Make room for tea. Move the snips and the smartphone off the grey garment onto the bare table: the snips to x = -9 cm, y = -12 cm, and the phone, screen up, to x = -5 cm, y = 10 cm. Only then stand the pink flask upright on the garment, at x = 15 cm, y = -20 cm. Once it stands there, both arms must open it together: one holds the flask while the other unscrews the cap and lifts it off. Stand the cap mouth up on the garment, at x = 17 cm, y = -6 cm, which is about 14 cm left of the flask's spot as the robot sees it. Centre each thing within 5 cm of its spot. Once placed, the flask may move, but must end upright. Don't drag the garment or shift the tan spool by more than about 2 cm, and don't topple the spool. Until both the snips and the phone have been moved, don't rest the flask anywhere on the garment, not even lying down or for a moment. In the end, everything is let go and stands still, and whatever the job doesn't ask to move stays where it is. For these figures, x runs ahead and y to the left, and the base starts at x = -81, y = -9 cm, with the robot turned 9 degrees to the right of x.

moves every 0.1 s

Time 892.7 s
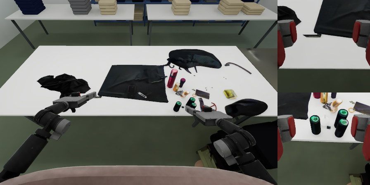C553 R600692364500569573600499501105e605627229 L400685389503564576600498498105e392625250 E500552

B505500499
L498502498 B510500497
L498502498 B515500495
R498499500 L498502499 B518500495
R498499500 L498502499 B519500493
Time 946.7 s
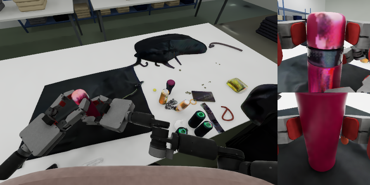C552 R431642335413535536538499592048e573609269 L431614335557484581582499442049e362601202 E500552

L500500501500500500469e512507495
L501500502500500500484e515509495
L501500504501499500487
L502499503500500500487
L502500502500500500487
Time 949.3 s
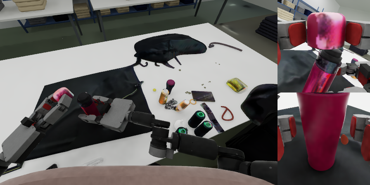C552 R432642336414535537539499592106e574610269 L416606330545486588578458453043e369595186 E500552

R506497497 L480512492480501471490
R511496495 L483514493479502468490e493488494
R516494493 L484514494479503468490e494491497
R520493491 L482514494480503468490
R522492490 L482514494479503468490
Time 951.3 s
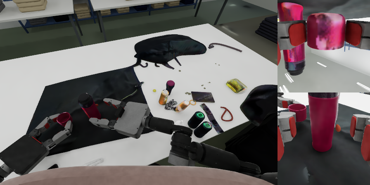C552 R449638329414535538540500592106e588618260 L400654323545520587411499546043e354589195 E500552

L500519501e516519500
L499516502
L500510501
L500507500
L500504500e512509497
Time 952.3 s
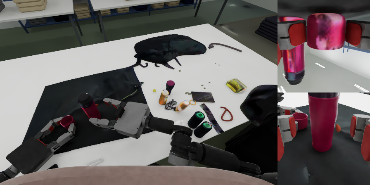C552 R449638329414535538540500592106e588618260 L400662324545520587411500546043e362598195 E500552

L500500500500500500540
L500500500500500500540
L499500499500500500540
L499499499500500500533
L498498497500500500521
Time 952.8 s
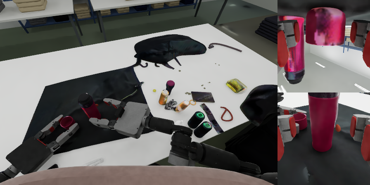C552 R449638329414535538540500592106e588618260 L400662324545519587411500546100e362598195 E500552

L497498494500500500506e505500494
L494496489e505497490
L492493485
L491491482
L490488480
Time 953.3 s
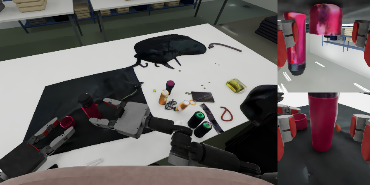C552 R449638329414535538540500592106e588618260 L396658316545519587411501546106e363593190 E500552

L490483481
L490479482
L492479485
L493480487
L495486491e505491489
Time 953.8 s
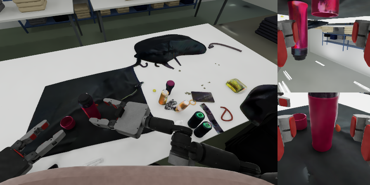C552 R449638329414535538540500592106e588618260 L392647309545519587411500546106e361584183 E500552

L497492494e507497492
L498496498
hold
hold
hold
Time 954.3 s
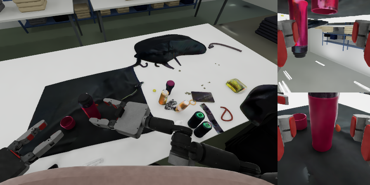C552 R449638329414535538540500592106e588618260 L391646308545519587411500546106e363583181 E500552

hold
hold
hold
hold
hold
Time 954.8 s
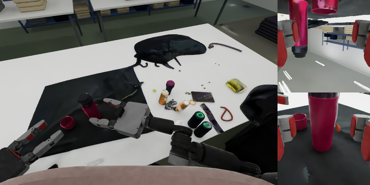C552 R449638329414535538540500592106e588618260 L391646308545519587411500546106e363583181 E500552

hold
hold
hold
hold
hold
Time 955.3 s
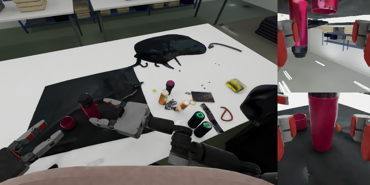C552 R449638329414535538540500592106e588618260 L391646308545519587411500546106e363583181 E500552

done
